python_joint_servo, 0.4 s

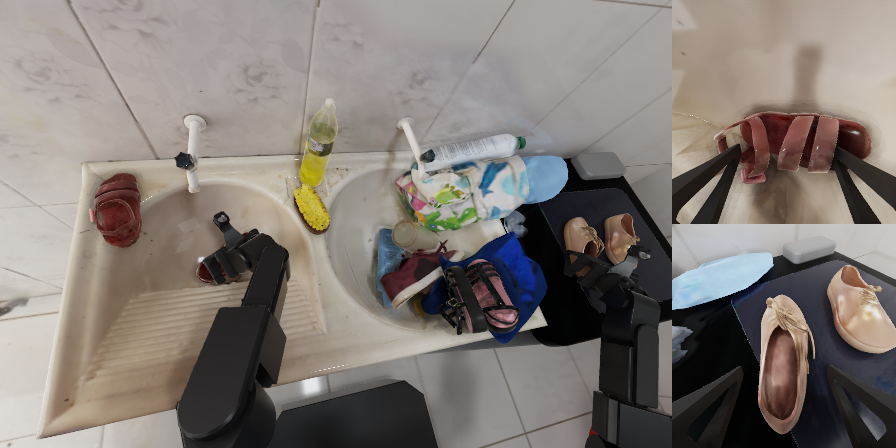R joints -4 28 -25 -91 -22 -8 50, 418 -569 21, 71 -43 -56, -52 -86 1, 97. L joints 57 -18 -76 38 78 54 -40, 609 321 -107, 30 41 -86, 53 -83 -21, 98. Camera 337 240 638, 39 -25 -89, -21 -96 18
right.servo_j([-0.070, 0.490, -0.432, -1.582, -0.380, -0.141, 0.874])
right.gripper.move(0.097)
left.servo_j([0.996, -0.311, -1.318, 0.659, 1.363, 0.939, -0.698])
left.gripper.move(0.098)

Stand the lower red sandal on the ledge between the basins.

right.servo_j([-0.039, 0.490, -0.454, -1.683, -0.380, -0.162, 0.951])
right.gripper.move(0.098)
left.servo_j([0.994, -0.304, -1.316, 0.651, 1.364, 0.926, -0.683])
left.gripper.move(0.043)
